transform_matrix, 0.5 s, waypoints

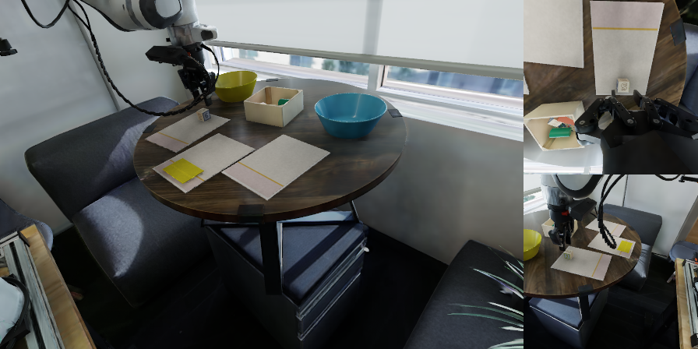R 653 162 65, 2 0 -100, -13 99 0, 46. Camera 232 -584 382, 51 62 -60, 71 -69 -11
matrix: -0.992 -0.128 0.021 0.653 -0.128 0.992 0.005 0.162 -0.022 0.002 -1.000 0.065; gripper: 0.046

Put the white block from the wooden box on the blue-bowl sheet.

matrix: -0.951 -0.009 0.308 0.769 -0.009 1.000 0.002 0.003 -0.308 -0.001 -0.951 0.107
